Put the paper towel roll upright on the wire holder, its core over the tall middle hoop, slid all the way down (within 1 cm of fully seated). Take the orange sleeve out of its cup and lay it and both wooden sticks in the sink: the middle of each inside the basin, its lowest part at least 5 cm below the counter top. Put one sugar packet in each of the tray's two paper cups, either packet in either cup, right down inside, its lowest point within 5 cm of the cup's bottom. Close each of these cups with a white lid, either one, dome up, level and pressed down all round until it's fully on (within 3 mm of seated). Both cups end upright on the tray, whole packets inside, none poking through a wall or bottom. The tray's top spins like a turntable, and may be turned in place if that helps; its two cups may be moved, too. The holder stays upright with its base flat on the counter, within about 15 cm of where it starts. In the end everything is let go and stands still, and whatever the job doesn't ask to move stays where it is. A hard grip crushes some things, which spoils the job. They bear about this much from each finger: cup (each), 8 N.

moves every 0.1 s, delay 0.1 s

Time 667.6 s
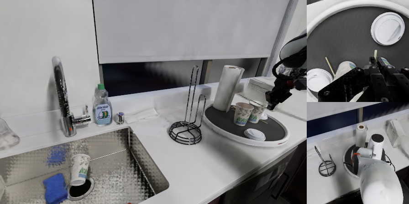C523 R645577417496599512402499479003e642461301

R501494495
R500496497
R500498498
hold
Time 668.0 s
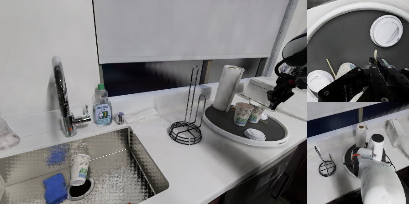C523 R645575415496599513402499479003e643460299

hold
R500502502
R500501502
R500501502
R500501502
R500501502
R500501502
R500501502
R488498495500507500497
R475495487500515500497
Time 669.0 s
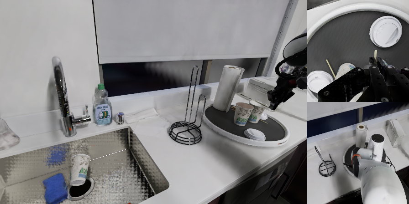C523 R645575415496599512402499481003e643460298

R475494487501514500497
R468494480501515500497
R466493476501517501497
R471494477501516501497
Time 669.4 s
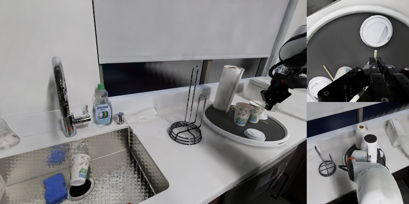C523 R637575412500599512400500496003e642459296

R467495475501517501497
R465495474501519501497
R470496477501516501497
R468496476501517501497
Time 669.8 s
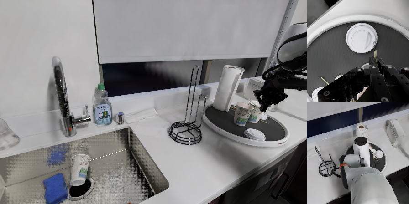C523 R627574407502599513401500515003e642458292

R467496474501519501497
R473496477500516501497
R470497476500518501497
R468498475500520500497
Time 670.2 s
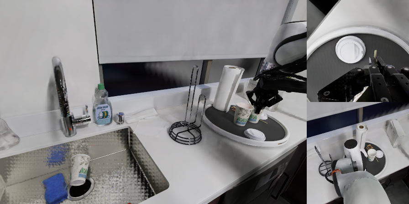C523 R616574400504599512407499536003e641458288

R475499479500516500497
R471501477500517500497
R469503476500520500497
R477502480500516500497
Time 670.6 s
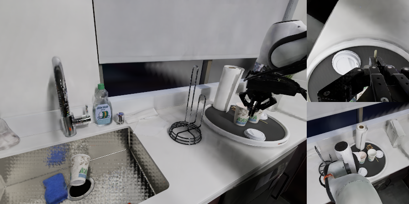C523 R607575396506599512414500551003e640458287

R474505479500511500497
R472507479500508500497
R467511476500507500497
R474509481500505500497
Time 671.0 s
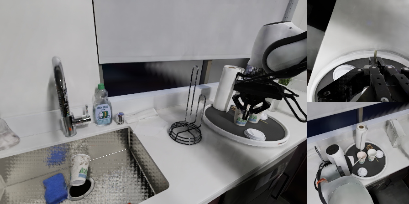C523 R597577389508599511422500563003e638458287

R473513482500504500497
R472517483501504500497
R467522482501504500497
R471521487501503501497
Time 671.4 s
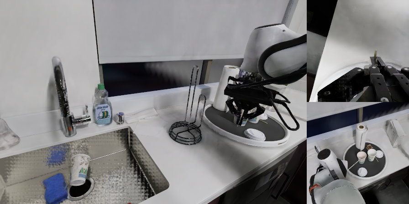C523 R589580383509599510426500567003e636458287

R468523487500503501497
R466524487500504501497
R462526485500505501497
R467522489500503501497
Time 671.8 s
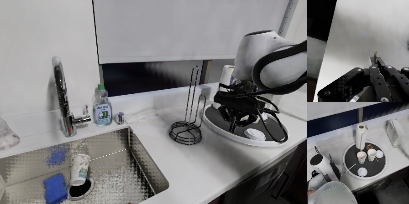C523 R581585378510599510428500570003e634458288

R464520488500503501497
R462517488
R457516487500503501497
R463514490
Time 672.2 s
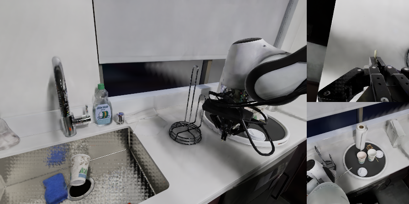C523 R571590371510599510431500572003e630459291

R461513489
R459512488
R454511486
R461510489
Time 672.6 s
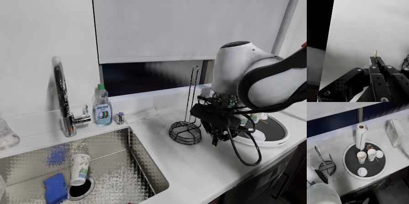C523 R560592366510599510432499573003e626460293

R460508487
R459507486
R456506483
R463506486
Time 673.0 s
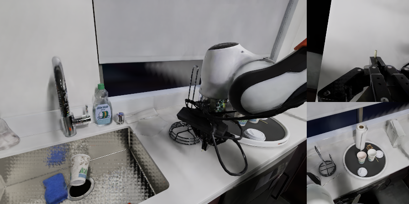C523 R549593360509599511432498573003e623461295

R462506485
R460506485
R456505483
R463505486
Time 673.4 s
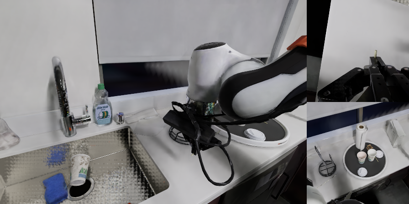C523 R539593355509599511432498573003e619463297

R460507489498499500497
R457509491499498500497
R452511492
R460511493
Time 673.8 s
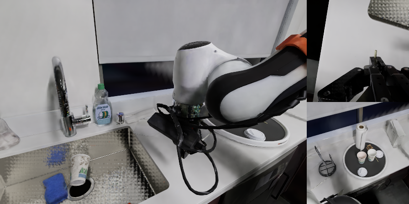C523 R528593351508599512431497572003e614465299

R458513497498493499497
R455515502498488499497
R451516504498484500497
R448518506498482500497
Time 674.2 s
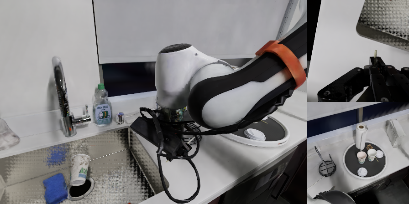C523 R516595350507599514425496566003e607470303

R447520509498481500497
R446521511498481500497
R459517509497485499497
R459517510497485499497
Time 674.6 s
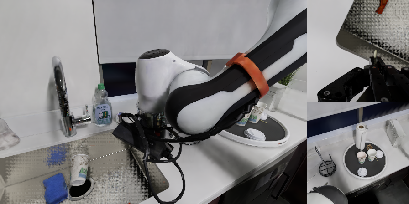C523 R502599351504599515415495553003e599476308

R456517510498483500497
R451518511498482500497
R460516508498486500497
R459519508498485500497
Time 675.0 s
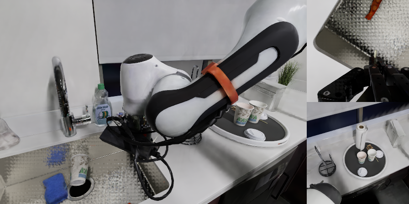C523 R491602354501599516409494540003e593483311

R457520509498483500497
R452521510498481500497
R462518508498486500497
R465526507498487500497
